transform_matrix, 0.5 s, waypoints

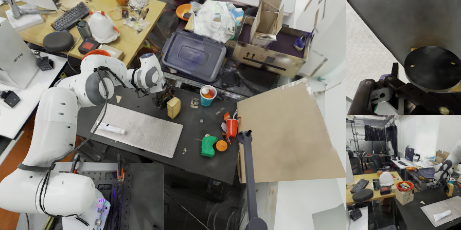R 562 -327 67, -31 -28 -91, 68 -73 -1, 86. Camera -101 -346 1213, 46 -1 -89, -2 -100 0
matrix: 0.665 0.680 -0.308 0.562 0.622 -0.733 -0.275 -0.327 -0.413 -0.008 -0.911 0.067; gripper: 0.086

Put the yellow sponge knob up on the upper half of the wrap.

matrix: 0.679 0.680 -0.276 0.568 0.632 -0.733 -0.253 -0.324 -0.374 -0.003 -0.927 0.061; gripper: 0.025
